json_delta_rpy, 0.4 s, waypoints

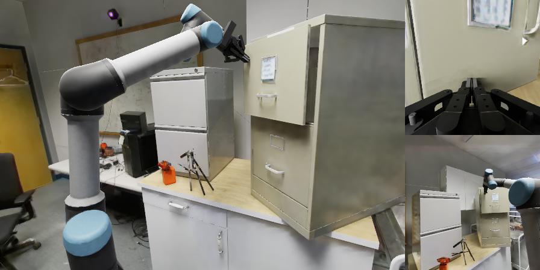R 658 -199 689, 68 -49 -55, -44 32 -84, 1. Camera -245 -558 594, 81 54 -23, 54 -84 -5

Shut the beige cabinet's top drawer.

{"arm": {"position": {"x": 15.0, "y": -11.2, "z": -1.0}, "rotation": {"roll": 0.0, "pitch": 0.1, "yaw": 0.1}, "grip": 0.00}}
